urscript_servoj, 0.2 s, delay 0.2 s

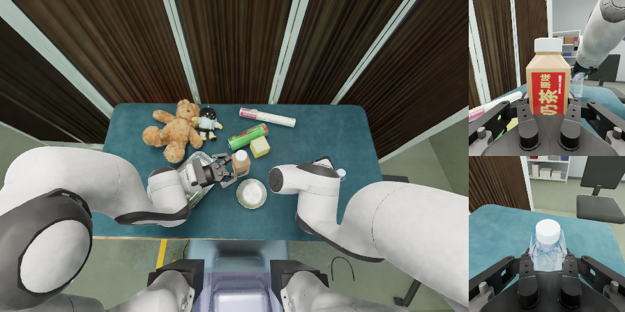R joints 4 0 2 -155 -79 125 103, 403 -365 149, 19 -80 -58, -97 -24 0, 36. L joints 22 21 -26 -149 -110 103 127, 442 -7 181, 34 -94 0, -94 -34 0, 50. Camera 198 3 858, 38 1 -92, 0 -100 -1
servoj([0.0706, -0.0030, 0.0329, -2.6993, -1.3834, 2.1741, 1.8050]) # right
rq_move(146) # right
servoj([0.3902, 0.3624, -0.4481, -2.5965, -1.9183, 1.7928, 2.2092]) # left
rq_move(106) # left

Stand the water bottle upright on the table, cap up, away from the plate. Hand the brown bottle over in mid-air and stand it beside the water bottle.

servoj([0.0685, -0.0051, 0.0345, -2.7006, -1.3834, 2.1733, 1.8043]) # right
rq_move(254) # right
servoj([0.3914, 0.3570, -0.4478, -2.5956, -1.9123, 1.7885, 2.2014]) # left
rq_move(223) # left
